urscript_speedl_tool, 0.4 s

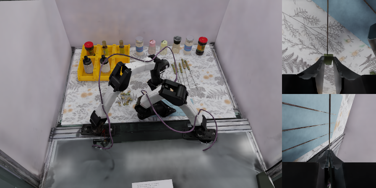R 201 1108 722, 75 43 51, 35 -90 25, 1. L 86 1094 874, 15 97 -17, -75 0 -66, 15. Camera 1155, 0 79 61, 100 0 0

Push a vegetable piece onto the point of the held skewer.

speedl(in_tool([0.000, 0.000, 0.000, 0.00, 0.00, -0.03]), a=5) # right
rq_move(255) # right
speedl(in_tool([0.000, 0.000, 0.000, 0.01, 0.00, 0.00]), a=5) # left
rq_move(220) # left
